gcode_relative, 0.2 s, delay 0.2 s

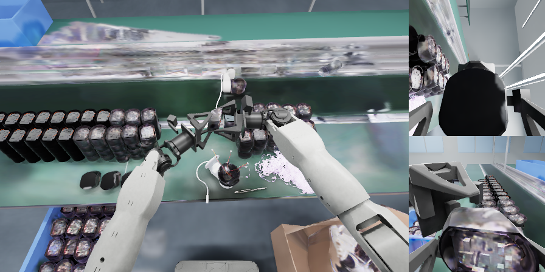R 579 21 279, 0 100 -1, 100 0 0, 85. L 566 50 281, 67 -75 1, -1 0 100, 89. Base. Head 0 58. Camera 160 60 834, 54 1 -84, 0 -100 -1

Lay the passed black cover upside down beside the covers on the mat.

T1 G91 G1 X0.0 Y0.0 Z0.0 A0.0 B0.0 C0.0 S68.1
T2 G91 G1 X1.2 Y-2.7 Z-0.1 A0.0 B0.0 C0.0 S48.8
